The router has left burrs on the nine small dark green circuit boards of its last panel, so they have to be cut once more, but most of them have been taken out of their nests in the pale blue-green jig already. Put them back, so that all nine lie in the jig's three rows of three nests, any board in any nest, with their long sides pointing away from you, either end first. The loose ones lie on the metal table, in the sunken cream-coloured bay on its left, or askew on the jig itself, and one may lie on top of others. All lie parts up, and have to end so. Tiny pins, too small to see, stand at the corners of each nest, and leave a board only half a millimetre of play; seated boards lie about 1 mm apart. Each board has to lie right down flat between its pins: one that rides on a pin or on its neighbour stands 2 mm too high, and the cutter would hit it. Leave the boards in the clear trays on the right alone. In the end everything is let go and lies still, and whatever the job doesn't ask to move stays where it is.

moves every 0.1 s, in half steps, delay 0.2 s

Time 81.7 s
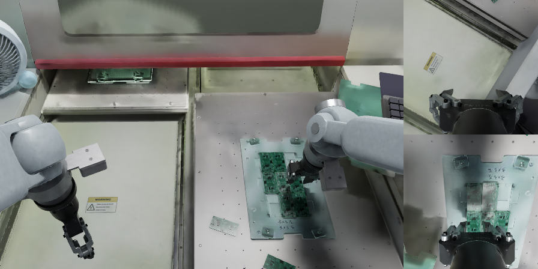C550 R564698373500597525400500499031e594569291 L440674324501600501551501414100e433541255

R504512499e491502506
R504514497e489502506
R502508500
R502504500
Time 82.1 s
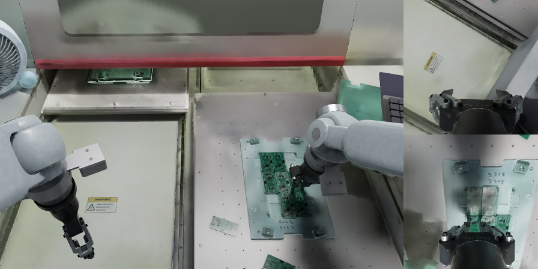C550 R564699372500597525400500500021e594568290 L440674324501600501551501414100e433541255

R502504500
R502504500
R502504500
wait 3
R495492495500496500500
R488480492500492500500
R458470477504470499525
R429466465508450501525
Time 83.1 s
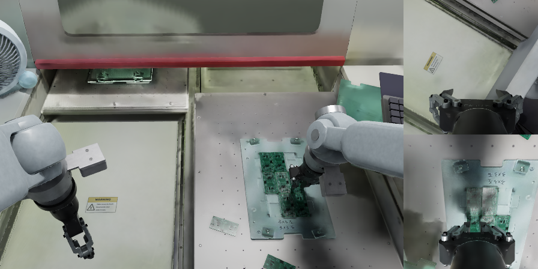C550 R564699371499597525400500499021e594567290 L440674324501600501551501414100e433541255

R408476448507442505519
R408484446507442505506e494472479
R406492447509442505500e486476486
R410494448509440505500
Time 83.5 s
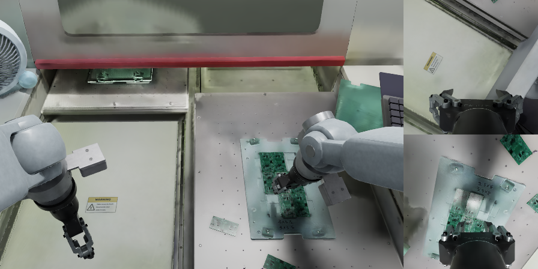C550 R550694365489595529407500464045e595563286 L440674324501600501551501414100e433541255

R412500446505440507500
R411500450505440507500
R409506450506440509500e486504511
R408510448506440509500
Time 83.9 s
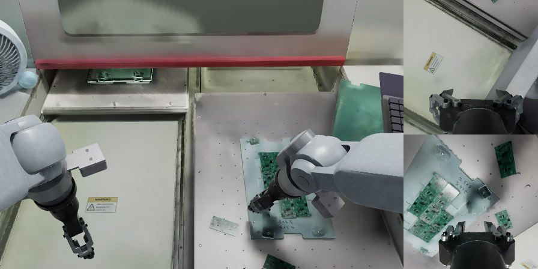C550 R531693355473593526431500428045e593561285 L440674324501600501551501414100e433541255

R433514461503456506500
R455514475501472504500
R478506491500486502500
R492500499
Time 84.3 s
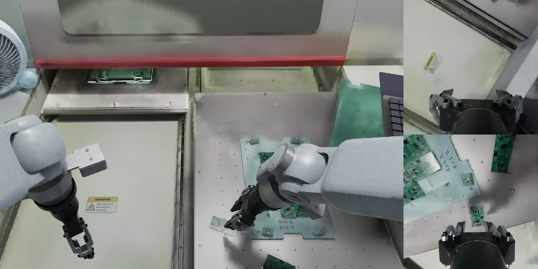C550 R516695345461591516461500408045e590562287 L440674324501600501551501414100e433541255

R496498503e510506500
Re510506500
hold
hold
